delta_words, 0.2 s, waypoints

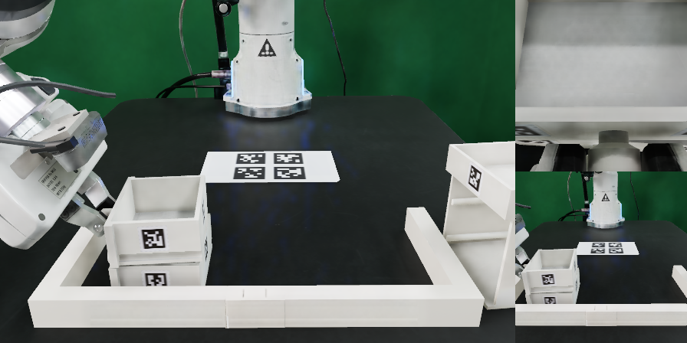R -156 223 428, 65 76 2, 5 -1 -100, 18. Camera 296, -1 39 92, 100 2 0

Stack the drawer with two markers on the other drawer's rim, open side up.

R right 0 tipaway 0 open 22
